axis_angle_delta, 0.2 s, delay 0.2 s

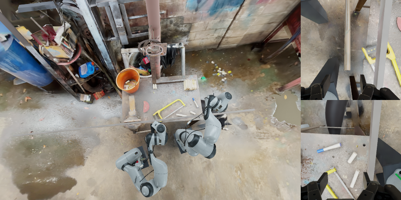R 211 -616 291, 7 19 -98, -97 25 -3, 70. L 159 -78 257, 9 -3 -100, 97 -23 9, 60. Camera 4 -6 1889, 29 -5 -96, -34 -94 -6

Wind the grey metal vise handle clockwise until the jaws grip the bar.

right position: 0.0 0.0 0.0; gripper: 7.0
left position: 0.1 -0.2 0.0; rotation: 0.48 0.78 0.39 0.9; gripper: 6.0
